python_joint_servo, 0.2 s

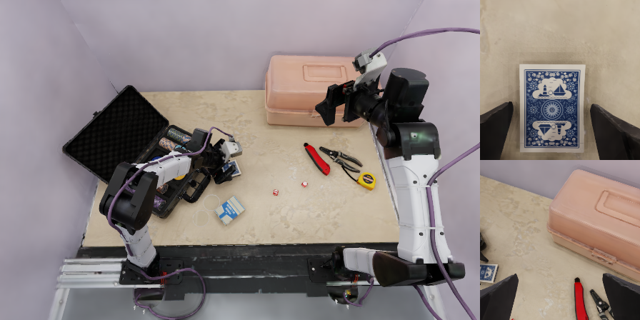R joints 0 77 98 -44 -23 -9, 374 -240 394, 84 39 -37, 42 -91 0, 90. L joints -24 108 63 -10 31 36, 361 62 30, 23 -68 -70, -94 -33 2, 82. Camera -83 7 925, 47 0 -88, -1 -100 -1
right.servo_j([0.003, 1.351, 1.719, -0.759, -0.393, -0.161])
right.gripper.move(0.090)
left.servo_j([-0.423, 1.889, 1.106, -0.168, 0.538, 0.626])
left.gripper.move(0.082)

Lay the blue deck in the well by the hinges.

left.servo_j([-0.423, 1.889, 1.106, -0.168, 0.537, 0.626])
left.gripper.move(0.078)
